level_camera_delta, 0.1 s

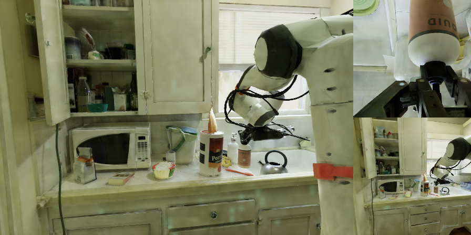R 368 237 968, -11 74 66, -99 1 -17, 27. Camera 431, 0 10 99, 100 1 0

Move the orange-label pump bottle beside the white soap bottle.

R515498546499504501473
